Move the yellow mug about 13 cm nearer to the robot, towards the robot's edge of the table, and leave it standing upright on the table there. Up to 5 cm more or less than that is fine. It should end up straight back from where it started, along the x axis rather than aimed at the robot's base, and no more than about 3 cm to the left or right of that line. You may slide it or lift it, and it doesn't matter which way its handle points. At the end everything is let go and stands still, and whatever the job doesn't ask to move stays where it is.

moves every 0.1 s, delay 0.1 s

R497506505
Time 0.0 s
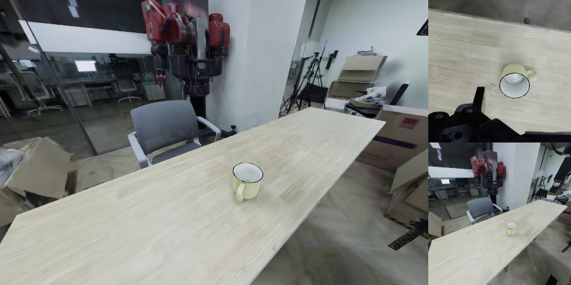C530 R559498296496599515426507433088e643412201

R494512510499500500500
R490521518497501500493
R488524523497501501493
R487524523497501501491
R488524521
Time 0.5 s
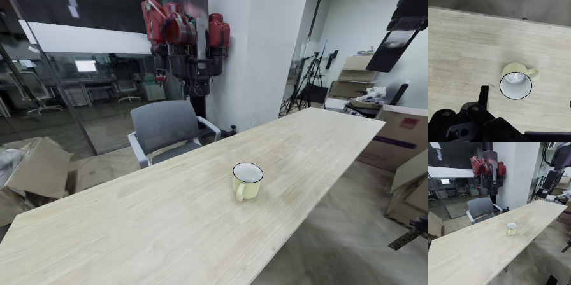C530 R556507303496599511425505433080e635408210

R488523520497501500493
R488524522497501501500
R487525522497501501492
R487525521497500501500
R488524519497500501493
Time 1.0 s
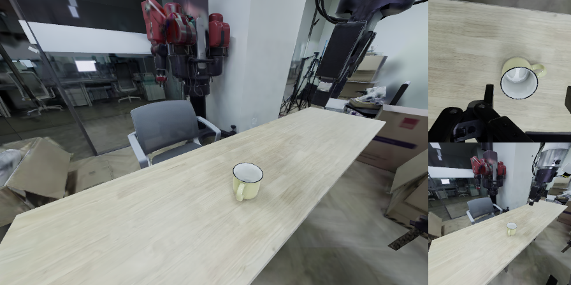C530 R550520314495600507424501435070e623405226

R488524521497501501500
R489525520498501501493
R487526520497501500500
R488526520497501501492
R489526520497501501500
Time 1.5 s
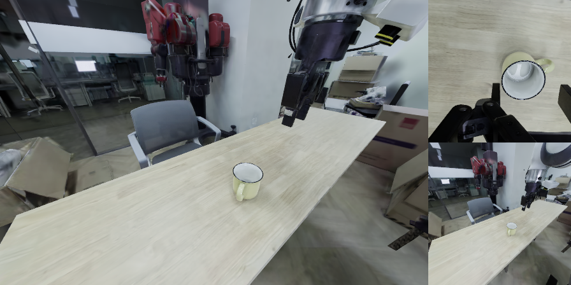C530 R544533323495600502423497436060e612407242

R490527518497500501493
R489528517497500500500
R488528518497501501493
R490528518
R491529516498501501493
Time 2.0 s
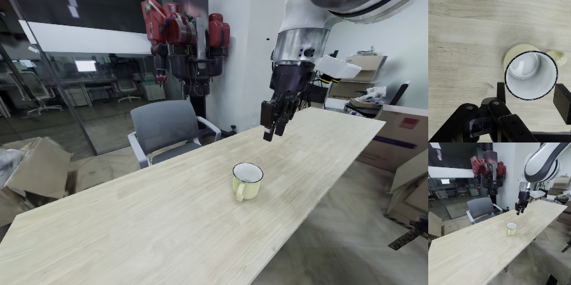C530 R539548332494600497423493437051e602413257

R492528514
R494518509498500501500
R496514507
R496512505
R496517505
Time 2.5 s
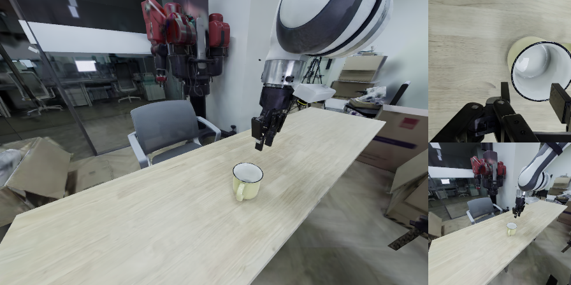C530 R537558337493600494422491438045e596420266

R496516505
R498507503
R498504502
R499506501
R499509501
